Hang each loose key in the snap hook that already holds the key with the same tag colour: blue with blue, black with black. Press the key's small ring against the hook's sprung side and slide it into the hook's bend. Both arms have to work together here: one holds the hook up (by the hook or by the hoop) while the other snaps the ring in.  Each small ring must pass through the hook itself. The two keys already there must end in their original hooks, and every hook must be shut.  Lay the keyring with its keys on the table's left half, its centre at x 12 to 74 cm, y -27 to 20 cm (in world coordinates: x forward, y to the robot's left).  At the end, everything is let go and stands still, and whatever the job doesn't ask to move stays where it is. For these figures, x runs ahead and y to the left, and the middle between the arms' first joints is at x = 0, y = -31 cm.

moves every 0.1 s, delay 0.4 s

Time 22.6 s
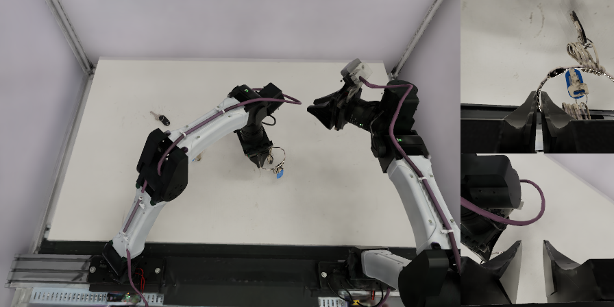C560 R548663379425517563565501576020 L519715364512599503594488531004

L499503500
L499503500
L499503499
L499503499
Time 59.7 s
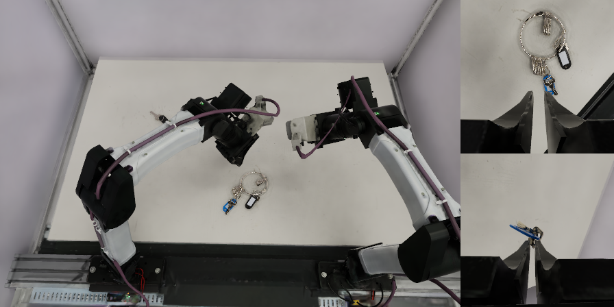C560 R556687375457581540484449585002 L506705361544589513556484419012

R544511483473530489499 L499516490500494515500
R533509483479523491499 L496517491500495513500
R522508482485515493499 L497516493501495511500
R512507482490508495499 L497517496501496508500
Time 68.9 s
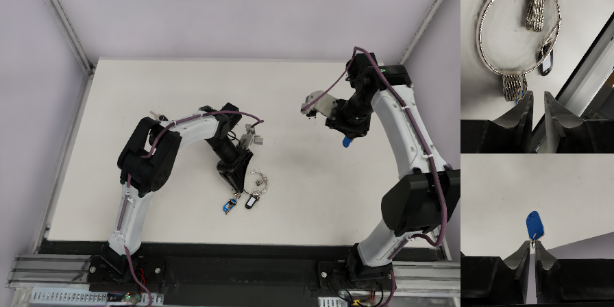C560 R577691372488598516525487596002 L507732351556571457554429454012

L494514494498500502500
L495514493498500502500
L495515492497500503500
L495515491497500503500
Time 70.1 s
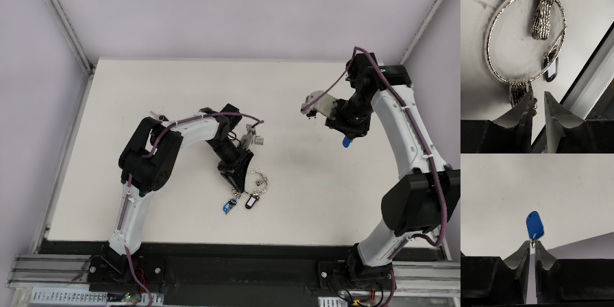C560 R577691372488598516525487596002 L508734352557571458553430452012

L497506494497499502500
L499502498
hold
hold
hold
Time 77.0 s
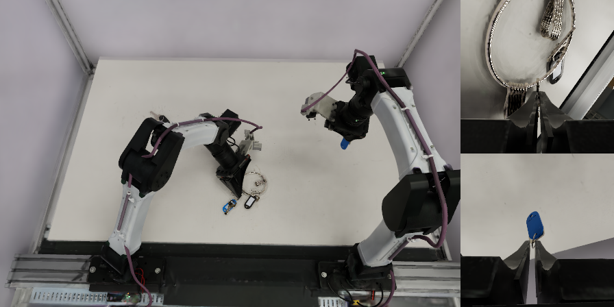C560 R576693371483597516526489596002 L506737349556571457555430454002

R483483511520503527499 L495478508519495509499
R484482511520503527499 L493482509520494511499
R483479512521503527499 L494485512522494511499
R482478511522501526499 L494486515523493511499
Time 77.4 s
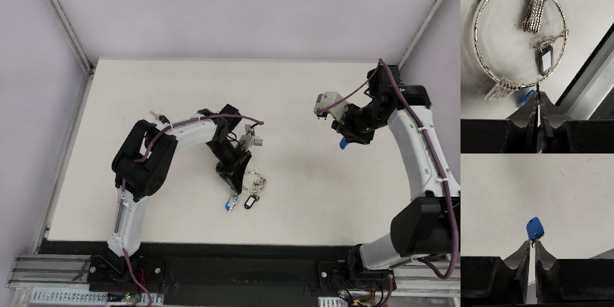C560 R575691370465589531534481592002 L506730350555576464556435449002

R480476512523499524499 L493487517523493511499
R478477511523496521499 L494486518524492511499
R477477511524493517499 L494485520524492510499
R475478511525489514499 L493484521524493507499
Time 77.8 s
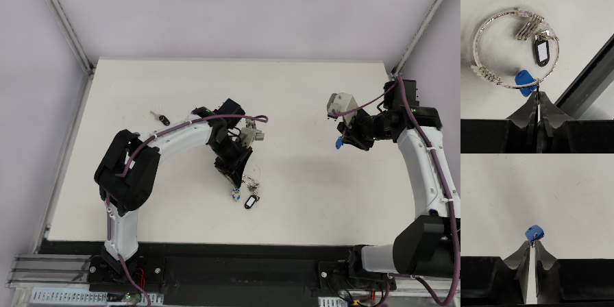C560 R572690370449574544543478587002 L505722351549585482562451439002

R475478510526487511499 L493482523523493505499
R474478509527485509499 L491480526521495497499
R473478508528485508499 L491478528518497491499
R472478507528484507499 L489477529515500483499
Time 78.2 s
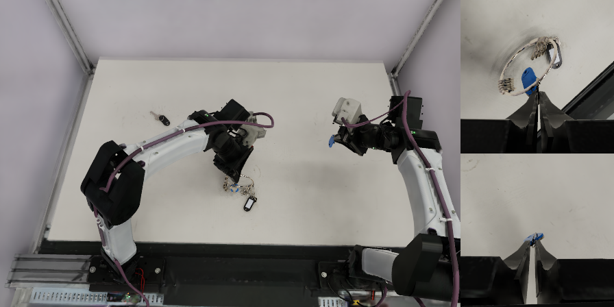C560 R568689370438558553546473584002 L504717353542591500568469433002

R471478506529483507499 L488474534514502478499
R472477505529483507499 L490472535514505474499
R473477504529484507499 L495470533514508472499
R471476503529484505499 L498468531514510471499
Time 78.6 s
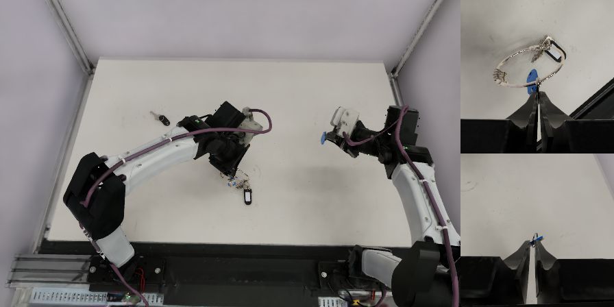C560 R562689372428542555541462583002 L501711355541589518570481431002

R470475502529483504499 L499467530514511470499
R466477502528483500499 L499465529515512470499
R464482501527484498499 L498464528516512470499
R461486500527484494499 L500463525516512470499
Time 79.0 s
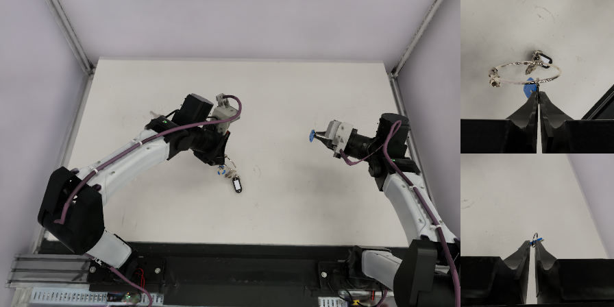C560 R554689372418525551531446578002 L493705363559576527567472431002

R460488499528485492499 L501463523517512470499
R461490500528486490499 L507465518517511472499
R461490502528487490499 L511468514517510473499
R464489506527490490499 L517471510516510474499
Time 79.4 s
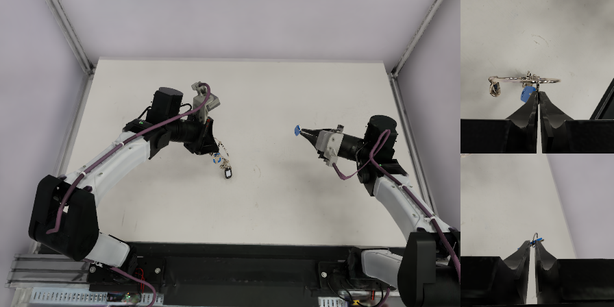C560 R545686373411515542522432570002 L490700369575559529557463427002

R466486510527491491499 L519475509516508475499
R469487512523495493499 L519478510515507476499
R472490513518497495499 L518481510514505478499
R482492512512500497499 L513482509513504483499
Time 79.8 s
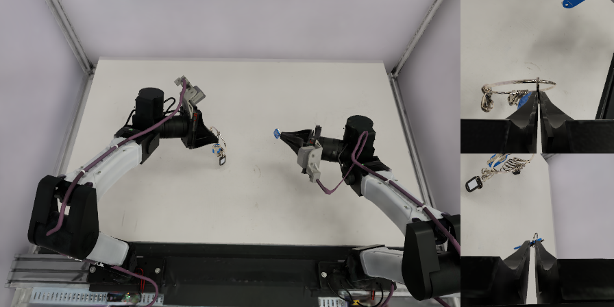C560 R530687369405516526502417556002 L491693373590532529541458419002

R485489514510502499499 L509482507511503488499
R487486514509503500499 L505485505509502493499
R485485514509503501499 L503491504506501496499
R488486512508502501499 L502498504503501498499
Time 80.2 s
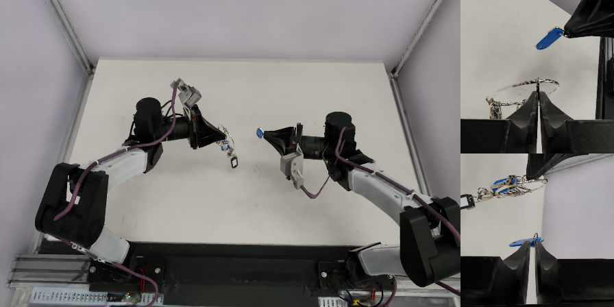C560 R520688370404519519491410542002 L496691374596511526528458414002

R491486512507503502499 L502500505
R492485513506503502499 L502502505
R490484512506503502499 L501502505
R489484511506502502499 L500499504
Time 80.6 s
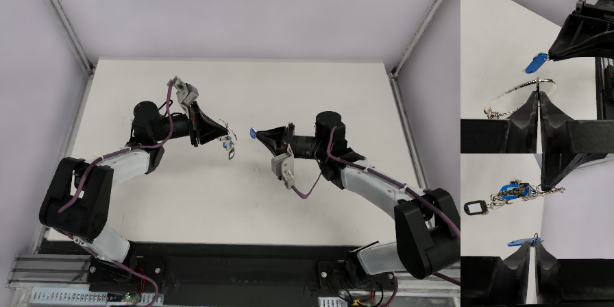C560 R515689371404521519488409540002 L497686375597502525524463410002

R489485511505503502499 L500496503
R491485511505503502499 L500496502
R494485510505503503499 L500497502
R496484510505503503499 L500497502
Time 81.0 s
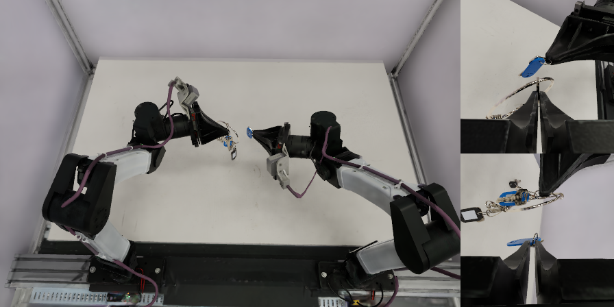C560 R513690372404521520488409539002 L497688376597501524523462410002

R498484509504503503499 L500497502
R498485509504502503499 L500497502
R498485508504502502499 L500497501
R498487507504502502499
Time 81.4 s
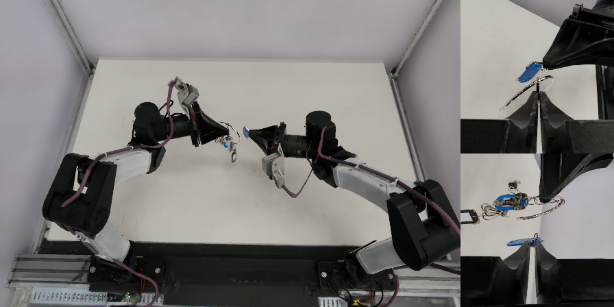C560 R511690372404521520488408538002 L497687376597501524523463410002

R499490505503501502499
R499495502
hold
hold
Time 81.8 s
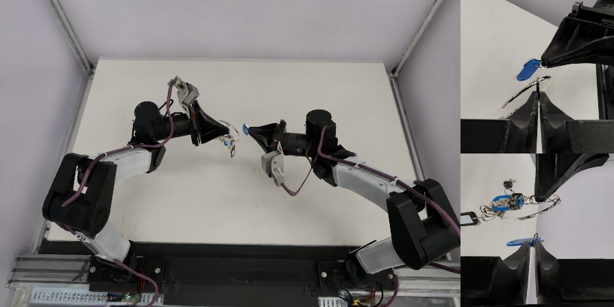C560 R511688374404520522489407536002 L497687376597501524522464410002

hold
hold
hold
hold
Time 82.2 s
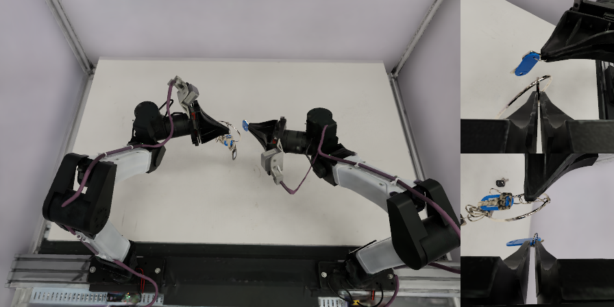C560 R510686375404517523491407534002 L497687376597501524522464410002

hold
hold
hold
hold
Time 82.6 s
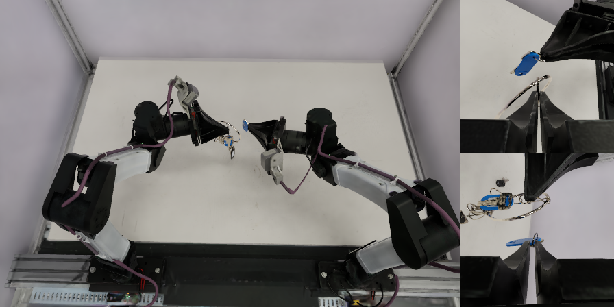C560 R510686375404518523491407534002 L497687376597501524523463410002

hold
hold
hold
hold
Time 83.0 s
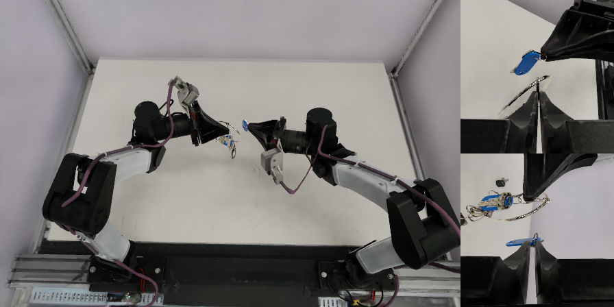C560 R510686375404517523491407534002 L497687376597501524523463410002

hold
hold
hold
hold
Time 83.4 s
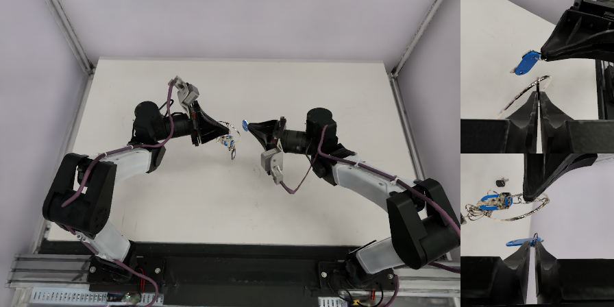C560 R510686375404517523491407534002 L497687376597501524523463410002

hold
hold
hold
hold
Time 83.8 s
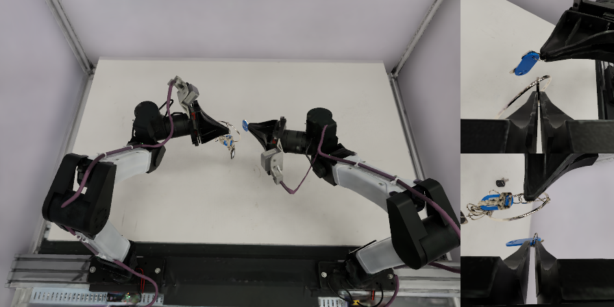C560 R510686375404518523491407534002 L497687376597501524523463410002

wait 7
R496501499
R491501498
R488501497
R486501498
R492499501
R493498504501504500499
R494496504501504500499
R493496504501504501499
R493496504501504501499
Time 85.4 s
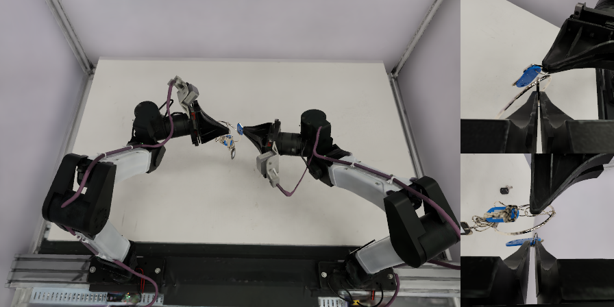C560 R506687373404519519489407535002 L497687376597501524523463410002

R493498504500504501499
R495497504501504501499
R496495505502504501499
R498494505502504501499
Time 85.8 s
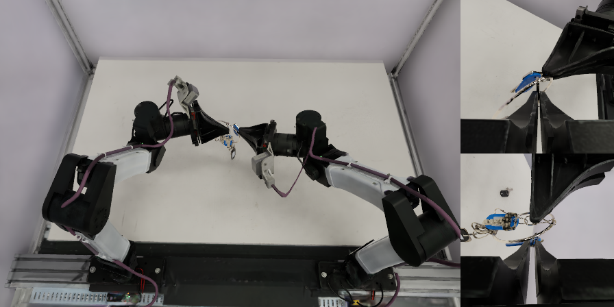C560 R504687372404519520489407535002 L497687376597501524523463410002

R499494505502503502499
R499494505502503502499
R500495505501503502499
R500495505501503501499
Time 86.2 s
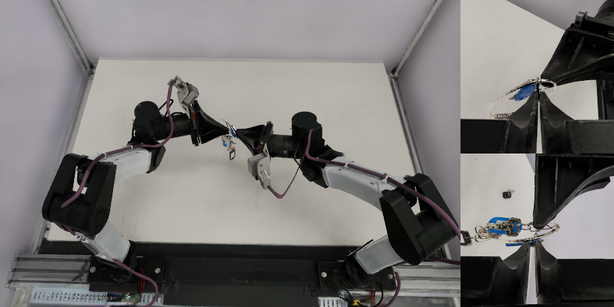C560 R502688372404520520488407536002 L497687376597501524523463410002

R500495505502503501499
R500495504502502501499
R500496502
R500498501
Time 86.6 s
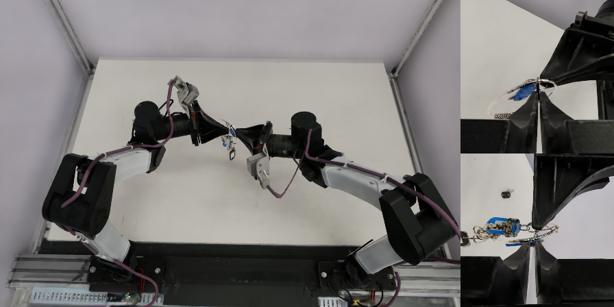C560 R502688372404520520489407536002 L497687376597501524523463410002

hold
hold
hold
hold
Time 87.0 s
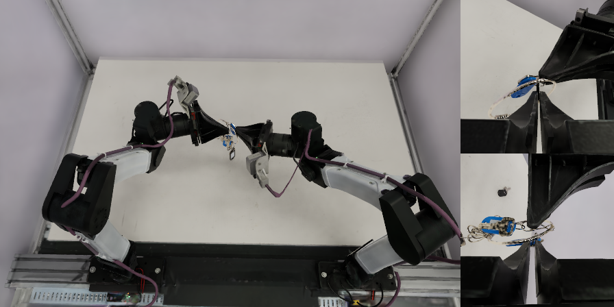C560 R502687373404519522490407535002 L497687376597501524523463410002

R499501499
R498500499500501500499
R497500499
R496500499501502500499
R497500499
R496501499
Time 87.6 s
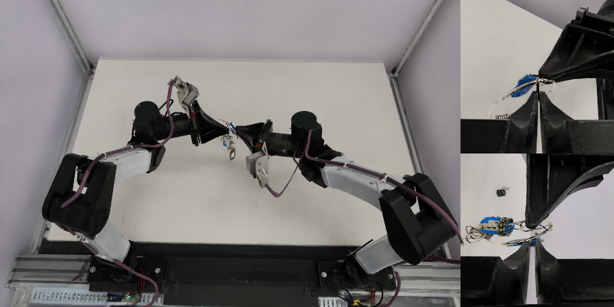C560 R502687373404518522490407535002 L497687376597501524523463410002

R496501498501501499499
R495501497
R494501497501501499499
R493501496 L501501498
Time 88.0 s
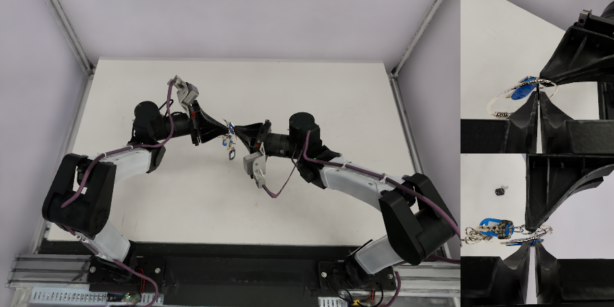C560 R501686373405518525491406534002 L497687376597501525524463410002

R494501496 L502501498
R495501495 L502501497
R495501495 L502501497
R495501495 L502501497
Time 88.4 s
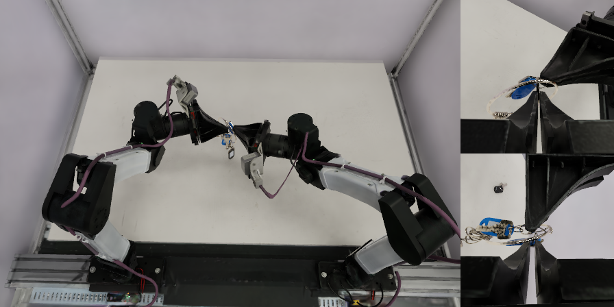C560 R500686373406519527491406534002 L497687377597501526524463410002

R495501495 L503501497
R495501495 L503501497
R496500495 L502501497
R496500495 L502501497
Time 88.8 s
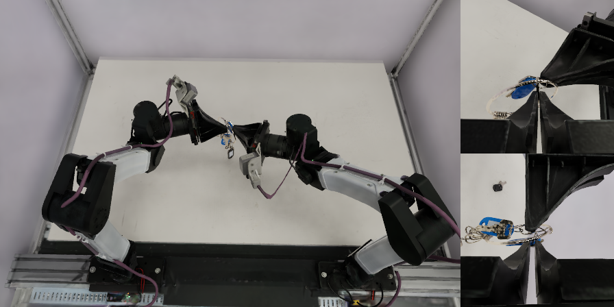C560 R500686374406519528491406533002 L496687377597501526524463410002

R496500495 L502501497
R496501495 L502501497
R496501495 L502501497
R496501495 L502500497
R496501495 L502501497
R494501494500499500499 L502501497
R493501494501499499499 L502500497
R493500494 L502500497
R494500494 L503501497
R495500494 L503500496
R495500493 L504500496
R495500493 L504500496
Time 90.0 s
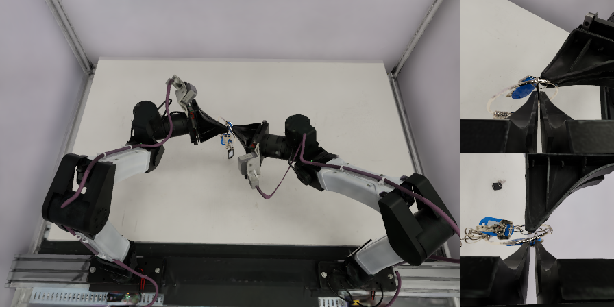C560 R500687374406519530491406533002 L496687377597501526525464410002

R495500493 L504500496
R495500493 L504500496
R495500493 L504500496
R494501492500496500499 L504500496
R493501491499496500499 L504500496
R493501491499496500499 L504500496
R494501491499496500499 L504500496
R494501491499496500499 L504500496
R494501491499496500499 L504500496
R494501491499496500499 L504500496
R494501491499496500499 L504500496
R494501491499496500499 L504500496
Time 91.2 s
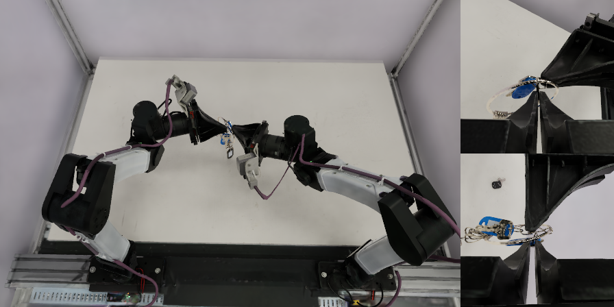C560 R499687374407519531491406533002 L496687377596501526525464410002

R494501491499496500499 L504500496
R494502490499495500499 L504500496
R493503489499495500499 L504500496
R493503489498494499499 L504500496
R493504488498494499499 L504500496
R493504488498494499499 L504500496
R493503488498494499499 L504500496
R493503488498494499499 L504500496
R493504488498494499499 L504500496
R493503488498494499499 L504500496
R493503488498494499499 L504500496
R493504488498494499499 L504500496
R493503488498494499499 L504500496
R495503489498494500499 L504500496
R496503490498494500499 L504500496
R498503490498493500499 L504500496
R499503491497493500499 L504500496
R500503492497493500499 L504500496
R501503493497493500499 L504500497
R501503493497494500499 L504500497
R501503494498495500499 L503500498
R500503494498495500499 L503500498
R500503494498495500499 L503500498
R500503494498496500499 L503500498
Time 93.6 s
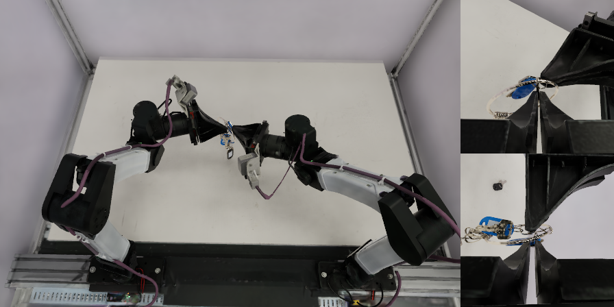C560 R500687374406519529491406533002 L496687377597501526524464410002

R500503494498496500499 L502500498
R500503494498496500499 L502500498
R500503494498496500499 L502500498
R501503495498496500499 L502500498
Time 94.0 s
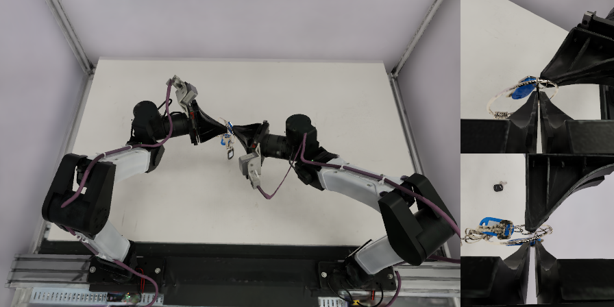C560 R500687373406519528491406534002 L496687377597501525524464410002

R503503496498495500499 L502500498
R505503496497495500499 L502500498
R506503497497495500499 L502500499
R505503498498496500499
R504503498498497500499
R503503499
R503503499
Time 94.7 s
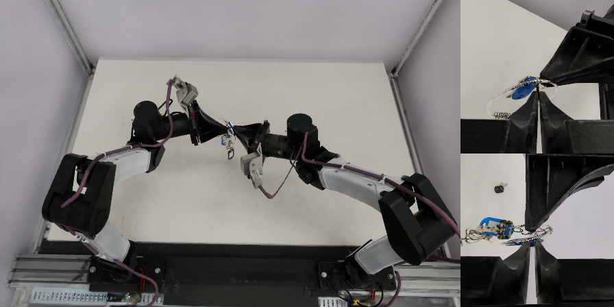C560 R500687373405519526491406534002 L497687376597501525524464410002

R503503499
R503503499
R502503499
R502503499
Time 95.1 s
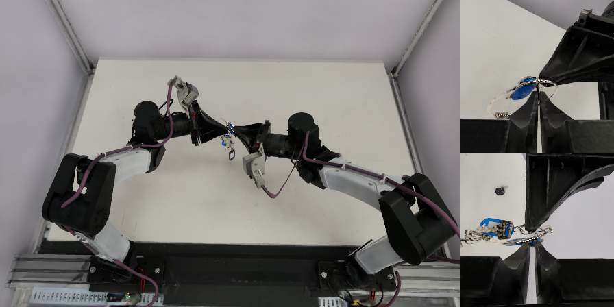C560 R501687373405518525491407534002 L497687376597501524523464410002

R502503499
R502504500 L499500502
R501503500 L499500502
R501503499 L499499502
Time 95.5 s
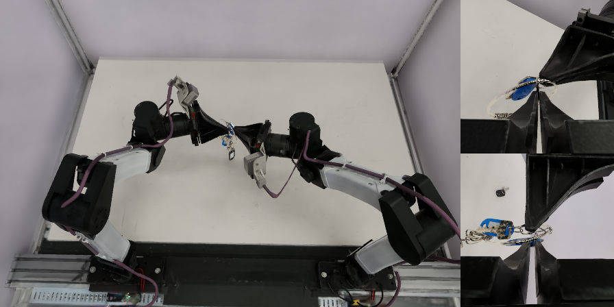C560 R501686373404518523491407535002 L497687376597501524522464410002

R500503499 L499499502
R501503500 L499499502
R501503500 L499499502
R501503500 L499499502
R500502499 L499499502
R501502500 L499499502
R501502500 L499500502
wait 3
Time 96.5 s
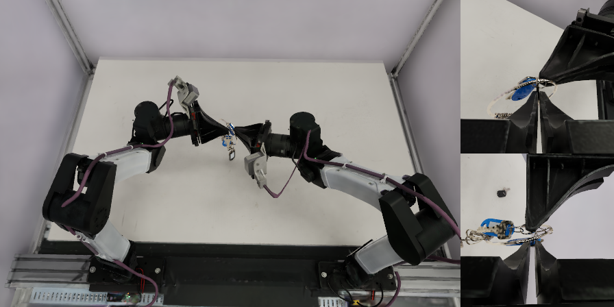C560 R501687372404518523490407535002 L497687376597501523522463410002

hold
R499500500
R498500500501502499499
R497500499
R496500499501503499499
R495500499
R494500498
R493500497501502499499
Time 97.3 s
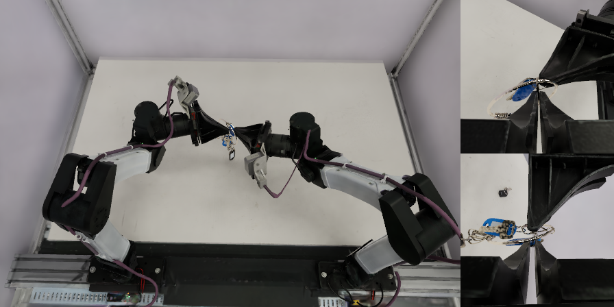C560 R501687372405519523490407535002 L497687376597501524522463410002

R492500496
R491500495
R491500495501501499499 L501499498
R491500494 L501499498
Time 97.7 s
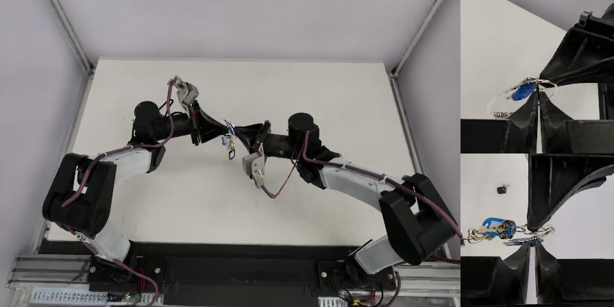C560 R501687373405520525490407535002 L497687376597501525524463410002

R492500494 L502499497
R492500494 L502499497
R493500494 L503499497
R493500493 L503499497
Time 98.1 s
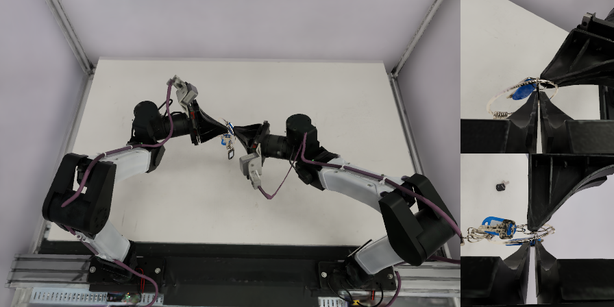C560 R500687373406520528490407534002 L497687377597501526524463410002

R493500493 L503499497
R493500493 L502499497
R493500493 L503499497
R491499493501499500499 L503499497
R490499493 L503499497
R489498493501500500499 L503499497
R488498492502500500499 L503499496
R488498492 L503499496
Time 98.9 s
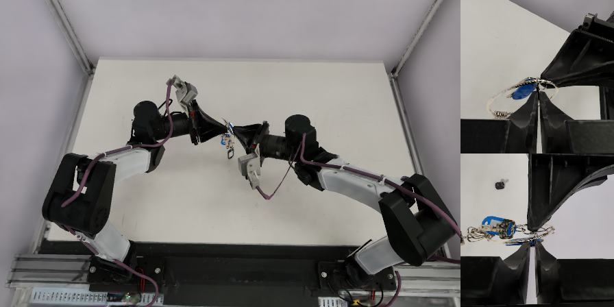C560 R500687373407520529490406534002 L496687377597501526524463410002

R489498492 L504499495
R490498491501497501499 L504499495
R490497491501496501499 L504499495
R490497491501496501499 L504499494
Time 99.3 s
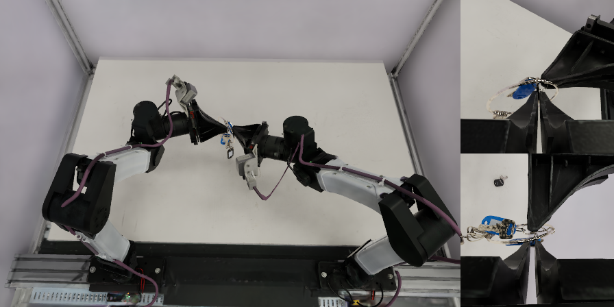C560 R500687374408521532490406533002 L496687377596501527525463411002

R490498491501496501499 L504499494
R490497491501496501499 L504499494
R490497491501496501499 L504499494
R489497490501496502499 L504499494
R488497489501495502499 L504499494
R487497488501495502499 L504499494
R486496487501495502499 L504499494
R486496487501495502499 L504499494
R487496487501494502499 L504499494
R487496487501494502499 L505499494
R487496487501494502499 L505499494
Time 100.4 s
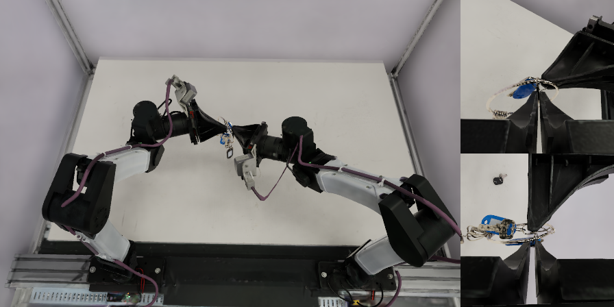C560 R499687374408521534490406533002 L496687378596501527525463411002

R487496487501494502499 L505499494
R487496487501494502499 L505499494
R487496487501494502499 L505499494
R487496487501494502499 L505499494
R489496488501493502499 L505499494
R491497489500493502499 L505499494
R493497489500492503499 L505499494
R495497490499491503499 L505499494
R496497491499491503499 L505499494
R498497492499491503499 L504499495
R499497493499492503499 L504499496
R500497495499493503499 L503499496
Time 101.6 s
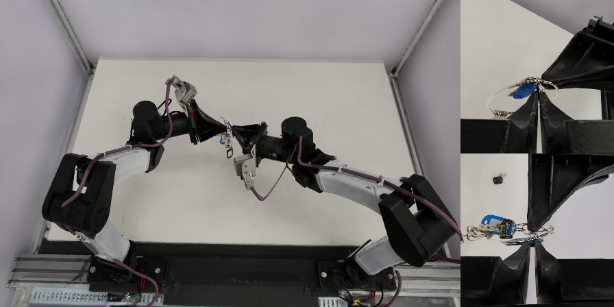C560 R499687374408521534490406533002 L496687378596501527525463411002

R501498496499494503499 L502499497
R503498497499495502499 L501499498
R505498498499495502499
R507498499499495502499
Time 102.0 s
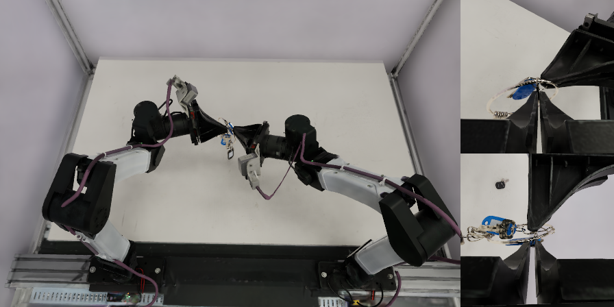C560 R500687373407521529490406534002 L497687377597501526524463410002

R512498501500497502499
R517497504 L498500501
R525497506 L495501502500499507499
R531497507 L492503502500498514499
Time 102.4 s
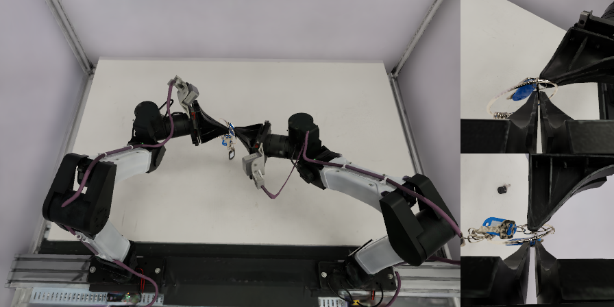C560 R501687373405520525490407535002 L497687376597501524523463410002

R534491501 L489505503499498520499
R533485494504498502499 L487510500498498525499
R534482489504497502499 L485520498495497528499
R535484487504497502499 L483532496491496530499
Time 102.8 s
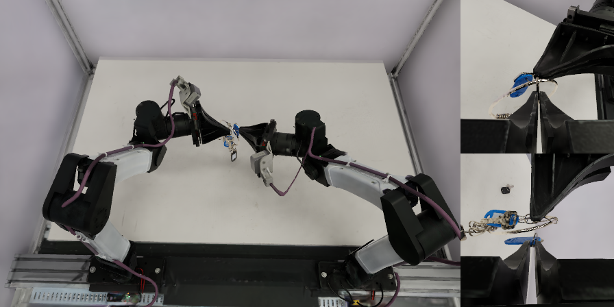C560 R506689374405520522489408537002 L498686375598502521521465409002

R524489488503497501499 L481537494490496532499
R512493490502497501499 L478537492490496533499
R502496493502497501499 L476536491492497533499
R500498495 L474540491491498534499
